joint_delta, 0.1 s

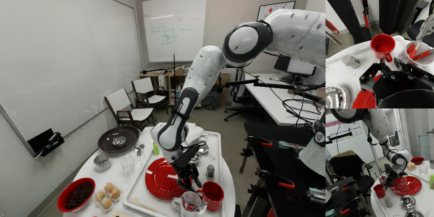R joints -18 68 18 -95 -2 119 23, 427 72 63, -64 30 -71, 43 90 0, 40. Camera 424 463 669, 29 -85 -44, -95 -29 -8

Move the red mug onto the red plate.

R500499499499496498496494
